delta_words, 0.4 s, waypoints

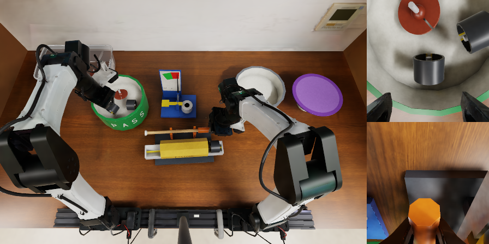R 105 713 271, -35 94 -2, 6 0 -100, 20. L -290 629 354, 3 99 15, 89 4 -45, 62. Camera 785, 0 92 39, 100 0 0

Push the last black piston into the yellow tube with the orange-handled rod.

R right 1 up 27 away 1 tipaway 5 ccw 1 tipleft 1 close 13 L tipaway 0 close 1
